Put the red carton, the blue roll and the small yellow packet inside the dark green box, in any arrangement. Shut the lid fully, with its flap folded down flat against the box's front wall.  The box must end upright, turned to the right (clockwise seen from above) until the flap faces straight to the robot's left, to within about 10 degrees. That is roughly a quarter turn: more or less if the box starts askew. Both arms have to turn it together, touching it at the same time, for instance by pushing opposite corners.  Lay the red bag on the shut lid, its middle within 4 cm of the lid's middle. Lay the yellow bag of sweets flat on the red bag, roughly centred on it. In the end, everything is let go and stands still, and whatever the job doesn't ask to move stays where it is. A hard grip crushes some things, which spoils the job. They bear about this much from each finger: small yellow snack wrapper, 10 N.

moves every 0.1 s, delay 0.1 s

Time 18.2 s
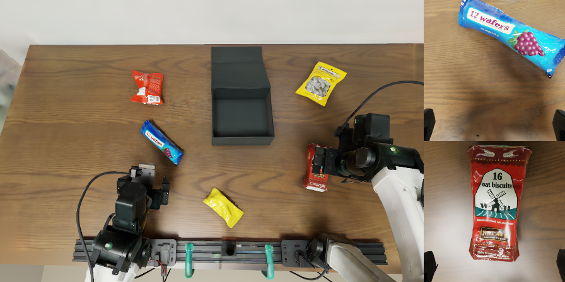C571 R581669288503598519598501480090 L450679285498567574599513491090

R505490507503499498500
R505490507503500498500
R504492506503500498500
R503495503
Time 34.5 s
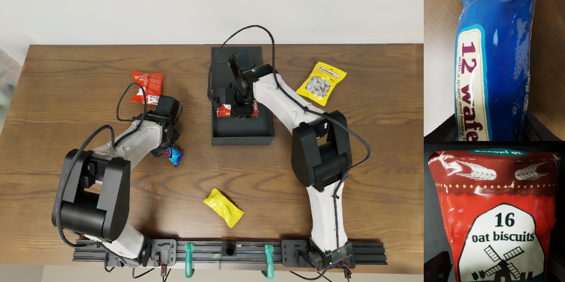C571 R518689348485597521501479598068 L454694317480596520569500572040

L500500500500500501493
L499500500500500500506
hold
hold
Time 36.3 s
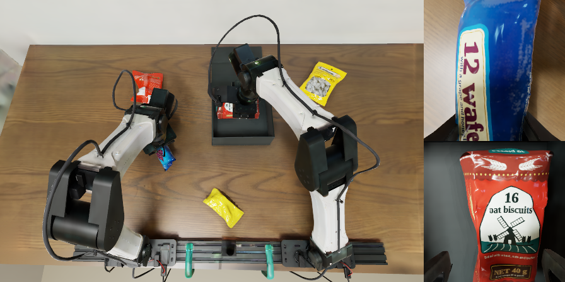C571 R520678342488598515502485599068 L453685313481598512583509554039

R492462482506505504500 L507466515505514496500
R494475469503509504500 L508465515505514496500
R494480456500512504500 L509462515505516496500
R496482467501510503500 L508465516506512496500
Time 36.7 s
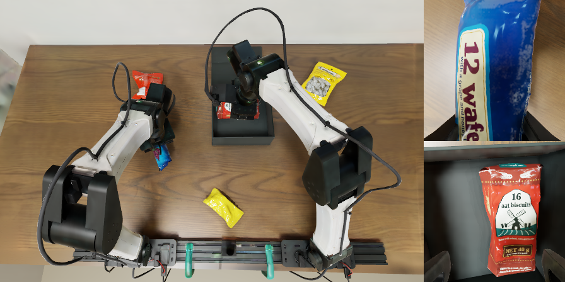C571 R517670335486597518508483598068 L453681313484598510590511541039

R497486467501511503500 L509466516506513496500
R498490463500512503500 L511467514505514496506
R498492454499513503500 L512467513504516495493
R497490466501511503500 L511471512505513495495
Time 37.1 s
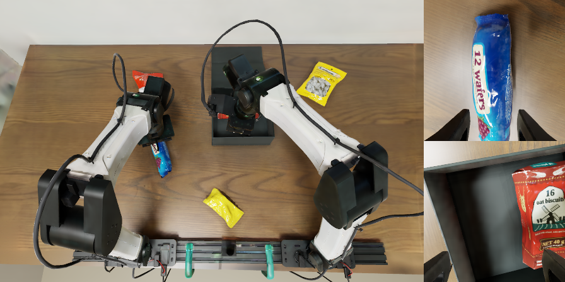C571 R515668324485597517518486597068 L455675314486598510595511529034

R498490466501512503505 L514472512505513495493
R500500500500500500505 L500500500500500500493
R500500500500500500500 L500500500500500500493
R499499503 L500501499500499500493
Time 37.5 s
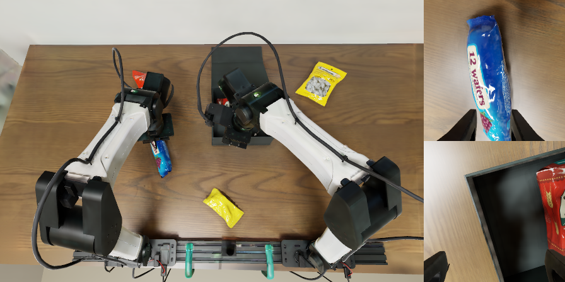C571 R513667317485597517525488596073 L456674315488599510597510520024

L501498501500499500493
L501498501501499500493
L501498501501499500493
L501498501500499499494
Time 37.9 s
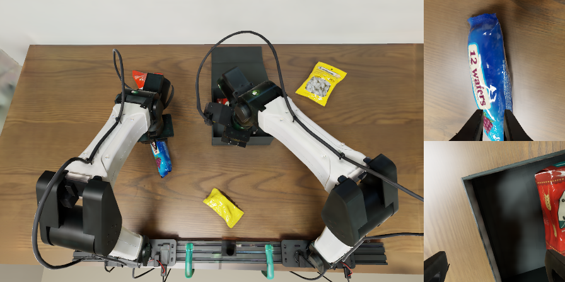C571 R513667317485597516525488596073 L455674314487599510597510520013

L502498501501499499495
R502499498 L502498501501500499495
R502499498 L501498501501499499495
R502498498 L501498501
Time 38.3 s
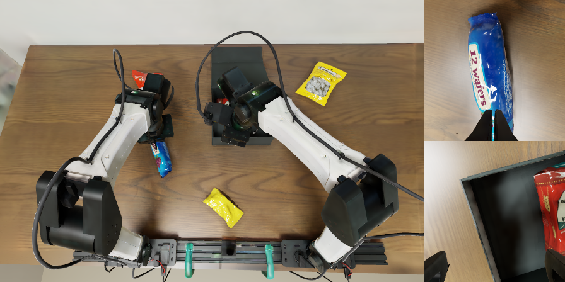C571 R513668317484597517525487596073 L455674314487599509597511520001

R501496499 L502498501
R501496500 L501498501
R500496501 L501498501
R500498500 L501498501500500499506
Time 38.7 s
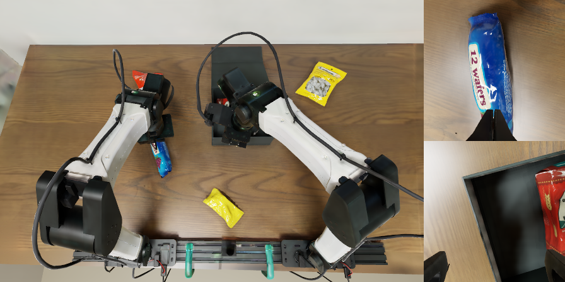C571 R513667317484597517524487596073 L455674314487599509597510521000

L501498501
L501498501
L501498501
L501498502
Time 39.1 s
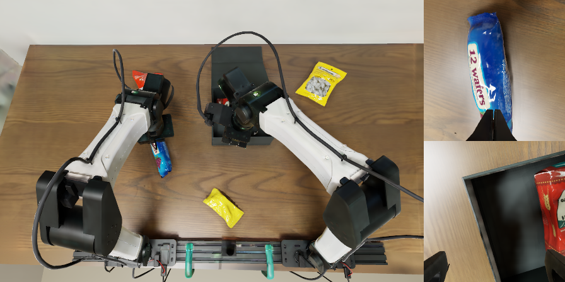C571 R513667317484597517524487596073 L456674314488599509597510521000

L500498502
R499499485499504501505 L500500500501499499540
R497498471498508502505 L499503498502498498540
R497496475498508502500 L498503497502498499540
R492496471499509502500 L497505494502497498535
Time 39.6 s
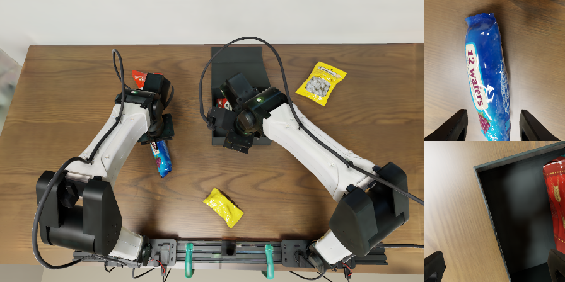C571 R514667312484597517527488595077 L456674315489599510597509521044

R492500465498511502500 L497506492501496498524
R493502460497512501500 L497505491501496498507
R493501460497514501500 L497506491502496498500
R494503461498516501500 L497506491502496497500
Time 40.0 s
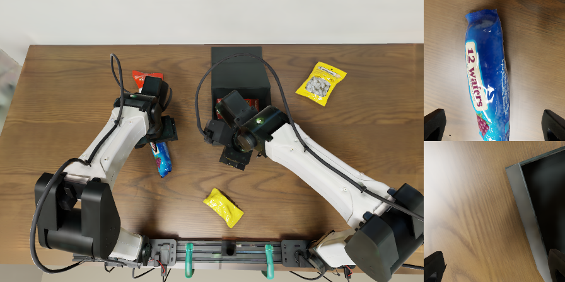C571 R512666301482597516534491593077 L456676314490599511597507524073

R496505462498516501500 L497506491501496497500
R496506462498516501500 L497506491501496497500
R496508461498517501500 L498507492502495497500
R496508463498516501500 L498507492502496498500
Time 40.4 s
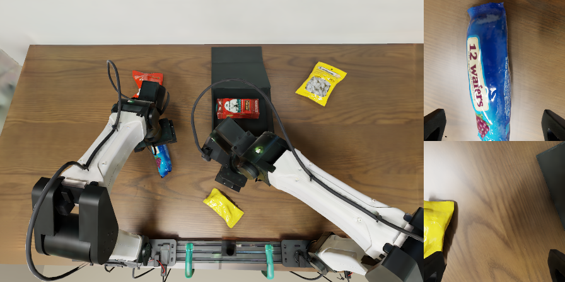C571 R510667287482597516545494589077 L455677312492599512596504528073

R497510463498517501500 L498508492501496498500
R497512463498518501500 L497510492501496498500
R497512464498517500500 L497510492501496498500
R497513466498517500500 L497514493500497498500
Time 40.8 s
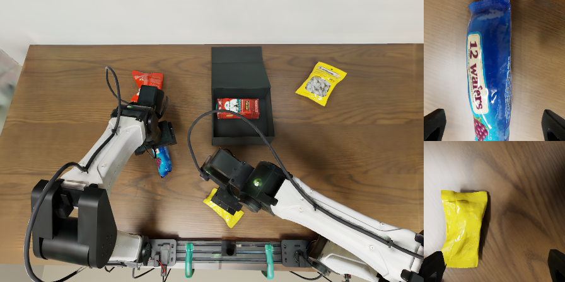C571 R509669273481597515555498584077 L454680311494599513595502531073

R498512470499516500500 L497517494
R499512475499515500500 L497518494
R500507487500512499500 L497522494498499500495
R500504496501509499500 L497523495498499500495
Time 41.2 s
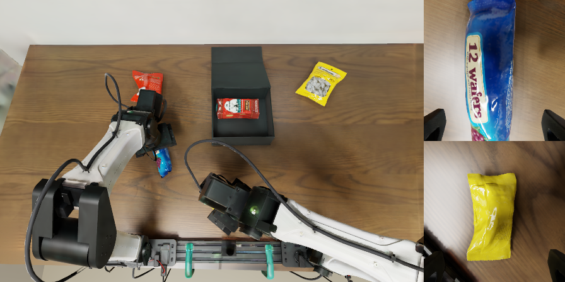C571 R507673263482597514563501578077 L454683312495599515594500533073

R501502501502506499500 L497525494497500501500
R501502501502503498500 L497522491496500501500
R500502501502502498500 L497520491496500501500
R500502501502502498500 L497519492496500501500
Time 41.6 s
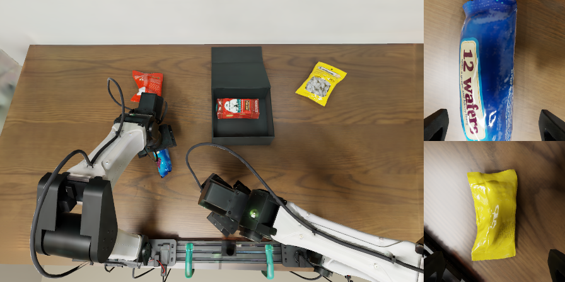C571 R508673262482597515567501574077 L454687313495598517594499533069

R500502501 L497521492496500501500
R500502501 L497521492496500500500
R500502501 L497521492496500500500
R500502500 L497519491496500501500
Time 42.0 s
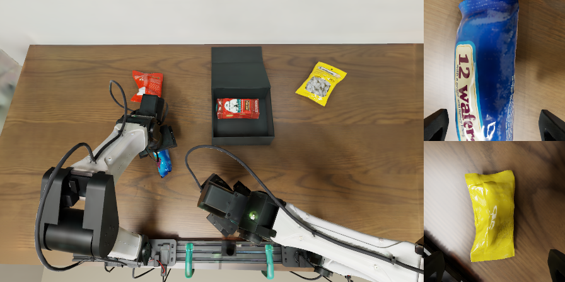C571 R508673262483597517569499573077 L454690313495598517594499533069

R500502500 L497517490496500501495
L497514490496500501495
L498512491496500501493
L498512491496500500493
